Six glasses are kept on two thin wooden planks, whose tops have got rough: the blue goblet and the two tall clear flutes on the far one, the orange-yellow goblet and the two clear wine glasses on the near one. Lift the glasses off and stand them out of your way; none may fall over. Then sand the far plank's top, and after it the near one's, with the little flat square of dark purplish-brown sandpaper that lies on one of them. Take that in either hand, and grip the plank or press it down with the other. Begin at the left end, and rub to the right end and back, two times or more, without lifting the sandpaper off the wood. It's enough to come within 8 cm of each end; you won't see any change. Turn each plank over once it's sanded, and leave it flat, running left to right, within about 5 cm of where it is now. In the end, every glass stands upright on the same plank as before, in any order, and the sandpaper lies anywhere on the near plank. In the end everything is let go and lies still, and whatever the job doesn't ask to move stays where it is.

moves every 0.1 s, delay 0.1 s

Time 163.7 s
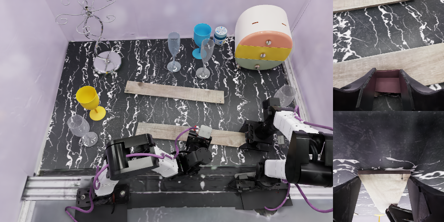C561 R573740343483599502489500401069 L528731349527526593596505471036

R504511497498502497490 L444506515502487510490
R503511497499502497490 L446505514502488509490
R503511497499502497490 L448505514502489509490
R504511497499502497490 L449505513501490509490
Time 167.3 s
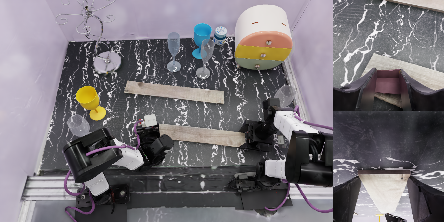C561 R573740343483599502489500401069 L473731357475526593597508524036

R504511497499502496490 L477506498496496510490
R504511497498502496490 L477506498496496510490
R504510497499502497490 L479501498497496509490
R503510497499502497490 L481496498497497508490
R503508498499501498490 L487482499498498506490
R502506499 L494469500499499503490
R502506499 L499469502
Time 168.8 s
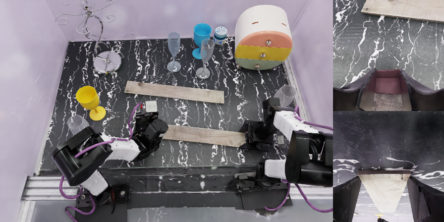C561 R573740343483599502489500401069 L472727369480532593597518515036

R500500500500500500523 L535462552514512486490
R500500500500500500521 L535461561514513486490
L528464551514510487490
L529463550514511487490
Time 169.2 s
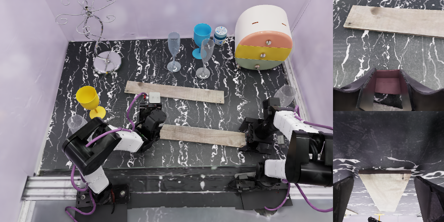C561 R573740343483598502489500401090 L476727380489532594599515507036

L531460552515512487490
L532459561515513487490
L527459551515510488490
R500496500 L527460550515511489490
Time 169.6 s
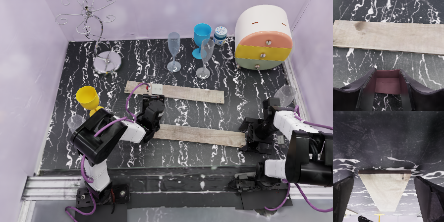C561 R573740343483598502489500401090 L480728391498532595599511498036

R500492500 L528461551516512489490
R500489500 L529461558516512488490
R500474500500498499500 L523471553516510489490
R501459500501497498500 L520479543516508490490
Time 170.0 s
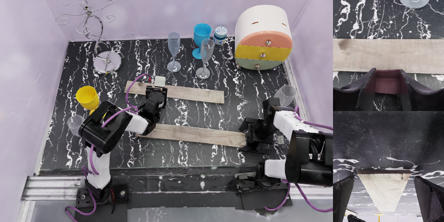C561 R573740343483598501489499401090 L484730400506532595599508491036

R501458502502497498500 L518478532516507490490
R503460498503490496500 L515477525515505491490
R505466490501483493500 L510482519512504493490
R506470487501477491500 L508483516510503494490
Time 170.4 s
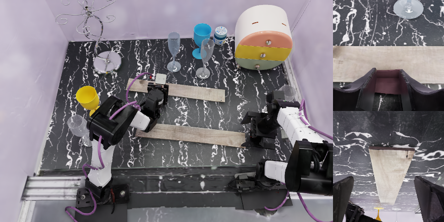C561 R574729344484599504495503400090 L487731406511525596599504487036

R507470490504474489500 L506483515509502495490
R507475489504472489500 L505483513507502496490
R508478489504472488500 L505483513507502497490
R509480490505471488500 L505483512506502497490
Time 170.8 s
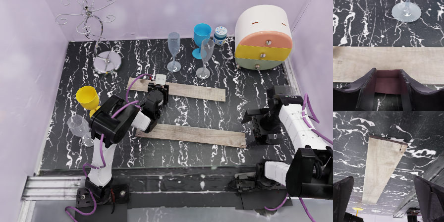C561 R575723343490599505516506401090 L488731406512523597599503487036

R509480492506471488500 L505483512506502497490
R509480493507471488500 L504483511506502497490
R509479494507471488500 L503484509506501497490
R509480495507471487500 L502484507505500497490
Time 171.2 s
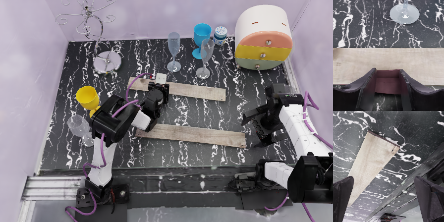C561 R577720340497600508542508409090 L488731408514522596599503485036

R509479495507471487500 L502484506505500497490
R510480496507471487500 L502485505505499497490
R511479496508472488500 L501487503504499498490
R511479496508472488500 L500490502503499498490
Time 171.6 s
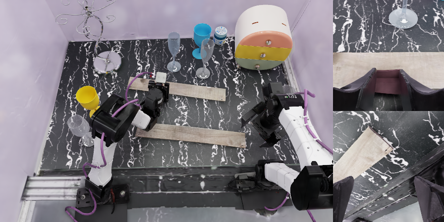C561 R579716339504599514568507427090 L489729409515519597599502485036

R510479497508473488500 L500493501
R508482498507479490500 L500495500
R508483499506481491500 L500496500
R508483499506482491500 L500497500
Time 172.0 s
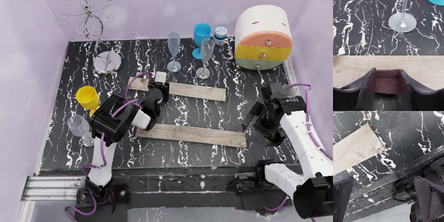C561 R580713337508598519581505442090 L489728409515518597599502485036

R507482500506482491500 L500497500
R506482501507484492500 L499497500
R506483501507486493500 L500497500
R505486501506490495500 L500497500
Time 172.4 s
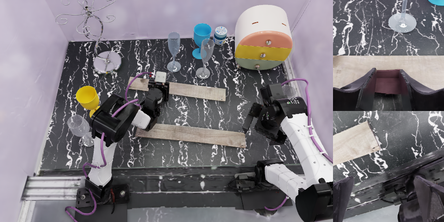C561 R582711336510597523590501456090 L489728409515518597599502485036

R504487502505494496500 L499498500
R503489503504496497500 L499498500
R503489504504498498500 L499498500
R502489504504498498500 L499498500
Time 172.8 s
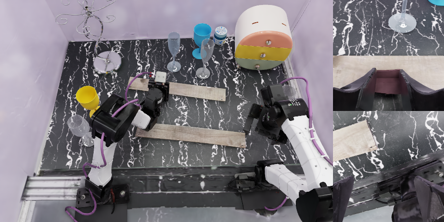C561 R582711336510596524592500461090 L489728409515518597599501485036

R502489504504499498500
R502491503504500498500
R501495501503500499500
R501498500 L499502499
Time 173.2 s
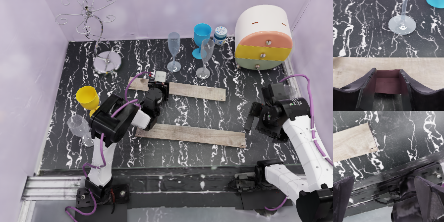C561 R583708337511595528593500462090 L489727409515517597599501485036

L499502499
L500502499
L500502499
L500502499
L500502499
L500502499
L500502499
L500502499
L500502499
L500502499
hold
L500502499
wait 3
R495501501501497500500 L501502504
R492501503501494501500 L501502508
R483502505503487502500 L502503513500501500490
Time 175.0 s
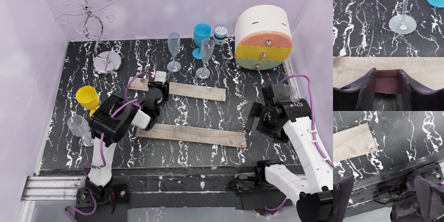C561 R582708336511595528593500464090 L489728409514518597599502485036

R476503507505482503500 L503504518
R470505509506477504500 L503509517500502500490
R468506509506475504500 L503519512498502501490
R469508508506474505500 L503527506497503502490
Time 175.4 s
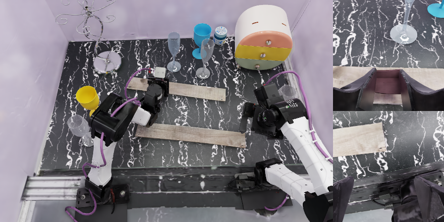C561 R576708339504594534598503482090 L489725414513515598599500486036

R469509507506473505500 L503527503497503502490
R469510507506473505500 L503523504499503501490
R468509507506472505500 L503519504
R467508507507471505500 L503513505
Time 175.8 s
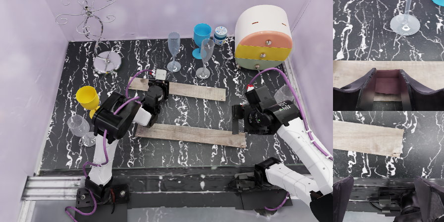C561 R567709341491592538600506507090 L489731413514519597599502485036

R468508507507471505500 L503509505
R468509507506471505500 L503509504500502500519
R468509507506471505500 L503509504500502500519
R467509507506470505500 L503509504500502500518
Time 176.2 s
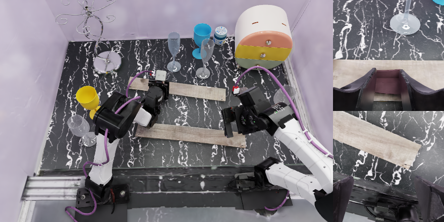C561 R560710343478589540594508533090 L489731413514518597599501485051

R467509506506470505500 L503509504
R466508506507469506500 L502503504
R466508506507469506500 L501493503
R466508505507469506500 L500478500
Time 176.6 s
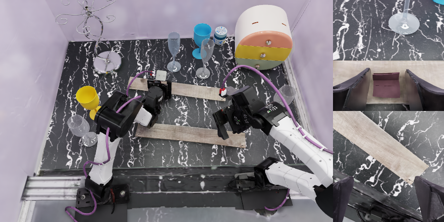C561 R552711346466586537582508556090 L490732414516518597599501484053

R466507505507470506500 L500464500
R473506502505476505500 L500464500
R475506501504479505500 L499452496500501497500
R477506500504480505500 L498449491500503495500
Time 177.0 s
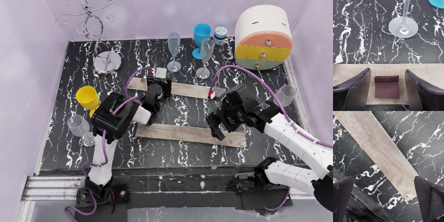C561 R545712348456583533568507573090 L490725415516518597599500484053

R475506500504479505500 L496449486498504493500
R472506500504476505500 L494451477496506489500
R470506501505475506500 L491461468493508485500
R473504500505477506500 L492479466491508487500
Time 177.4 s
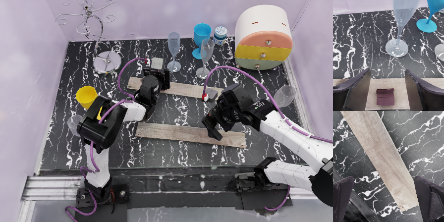C561 R540714349450582526554506584090 L489707412522513597597492479053

R471504502506476507500 L493484464490509485500
R468504502506475507500 L495484463489511483500
R471504501505478507500 L496489466490510485500
R469509501505478507500 L495481465491510483500
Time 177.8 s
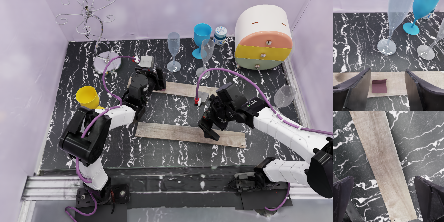C561 R535717350445581520539504592090 L486700405530514594594479473053

R468511503506477508500 L496478463491511482500
R471511502506480508500 L497487466490510485500
R475518500504483507500 L496484464490511484500
R480522498504486507500 L497483463490512482500
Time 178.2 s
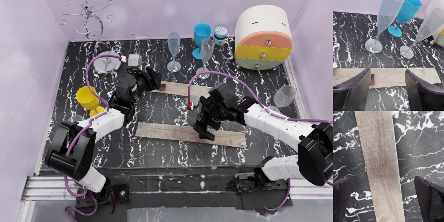C561 R528722352440579513523501597090 L484688398540509591586461466053

R484521496502489506500 L497493466489510485500
R489521493501491505500 L497488464489511484507
R490516494501493505500 L498484462489512483507
R491510493501494505500 L498491466490511485505
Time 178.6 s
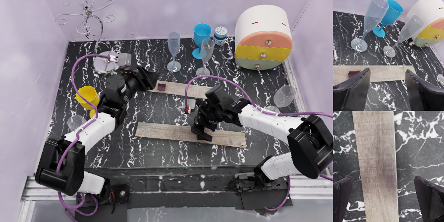C561 R526727353438577511517499599090 L482680390549506587575447461059

R492508492500495504500 L497488464490511484507
R493506491499496504500 L498487463489512483506
R494504491498496504500 L499493467489511485505
R495505490498496503500 L497488465489511484507
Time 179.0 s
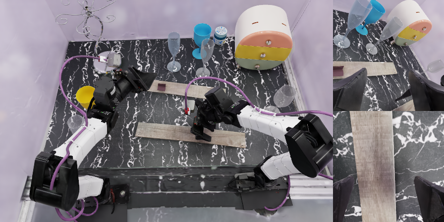C561 R525728354437576512516498599090 L479672383557500582563435457065

R495505489497496503500 L498485463489512482507
R496504490498496502500 L498491468489511485505
R497502493498497502500 L497487466489511484507
R498500497 L498486465488512483506
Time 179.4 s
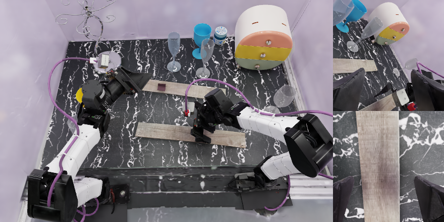C561 R524730351435575508513500599090 L478663375563493577548426454073

L498491469488511485505
L497487468488511484507
L498486470488512484507
R502501501 L498487472489511484505
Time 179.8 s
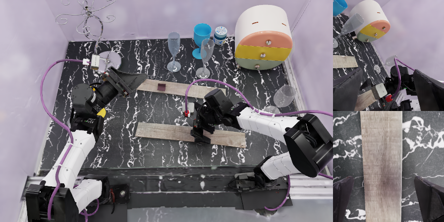C561 R524729351434574507512501599090 L476655368568487572532417454083

R502501501 L499486476490510485507
R502501501 L500487481492509487507
L500489485493507489505
L500490488494506490500
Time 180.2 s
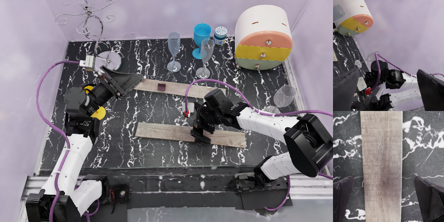C561 R524729351434575507512501599090 L475650362572482567518411457089

L500491490496505492500
L500491491497504493500
L499491493497503494500
L500491494498503494500
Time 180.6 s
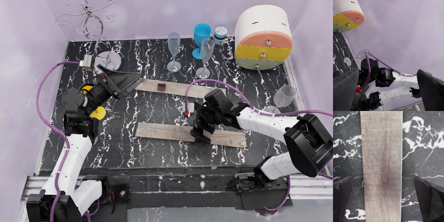C561 R524729351434575507512501599090 L475647361573480565511409459089

L499490495498502494500
L500490496499502495500
L500493497499501496500
L500495498
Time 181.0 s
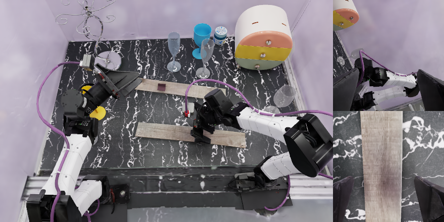C561 R524729351434575507512501599090 L475645360574477564506408461089

L499496499
L499497499
L500498499
hold
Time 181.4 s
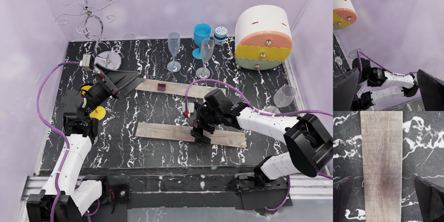C561 R524729351434575507512501599090 L475644360574476563504408461089

hold
R500505498
R500509497500499499500
R500513498
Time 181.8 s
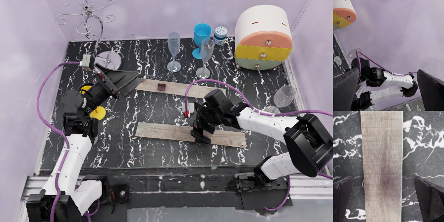C561 R524730350434575507512501599090 L475644360574476563504408461089

R498513501
R496508503503499502500
R494506505504499502500
R493504506504499503500
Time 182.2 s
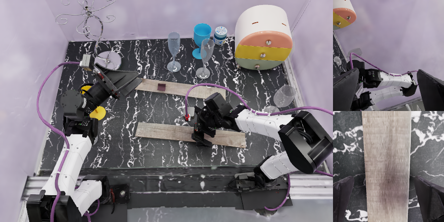C561 R526736348436577505512504599090 L475644359574476563504408461089

R493504507504499503500
R494505505504499502500
R494505505504499502500
R494503505503499502500
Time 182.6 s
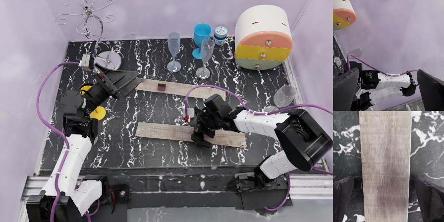C561 R525738349435576505511502599090 L475644360573476564504408461089

R496503503
R497502502
R498502500
R498502500
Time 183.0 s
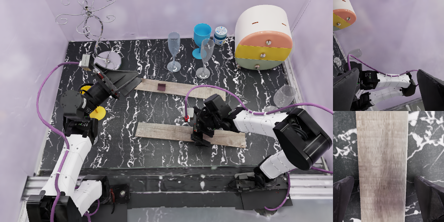C561 R525738350434575506511501599090 L475644360573476564504408461089

R498502500
R499502500
R499502499
R500502498
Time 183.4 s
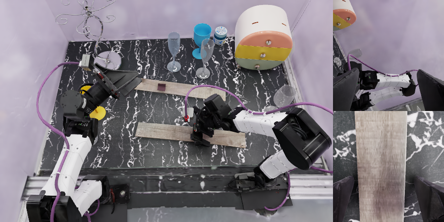C561 R524738351434575507511500599090 L475644360573476564504408461089

R500502498
R500502498500500500460
R500502498500500500460
R501502497499500499470
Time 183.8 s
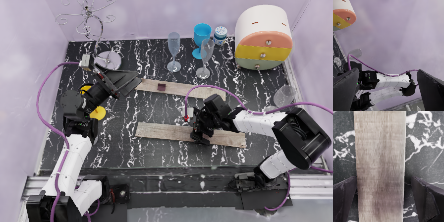C561 R524738351434574507510499599069 L475644360573476564504408461089

R501502497499500499482
R501502497499500499482
R501502497499500499482
R502496497
R501490497
R501476498498502501490
R500461499496503503490
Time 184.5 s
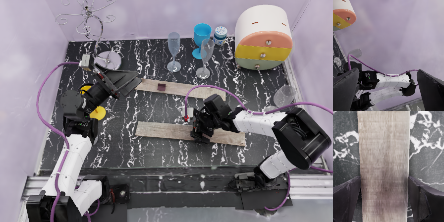C561 R524738350434575507510500599069 L475644360573476564504408461089

R499459502497503504490
R492449510495506511490
R487443517494509519490
R484442520491511524490
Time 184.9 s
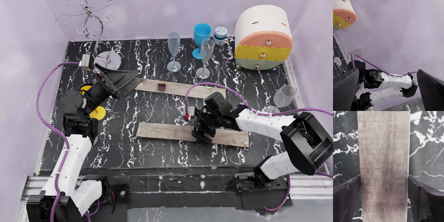C561 R525732348434575503513508599069 L475644360573476564504408461089

R482440523491513528490
R480442522491512529490
R478442523492512531490
R477440525493512532490
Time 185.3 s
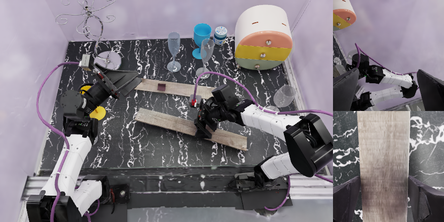C561 R523725352423563504525525593069 L475644360573476564504408461089

R478440525494512532490
R480440524493512532490
R482441522493511531490
R482437523493512531490
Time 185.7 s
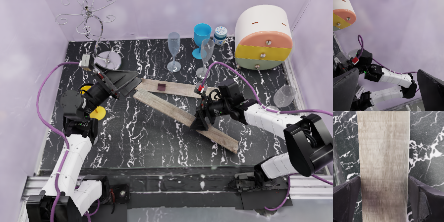C561 R519716356411546509531543585069 L475644360573476564504408461089

R483435524494512531490
R484432525494512530490
R485430526494512530490
R486430526493512530490
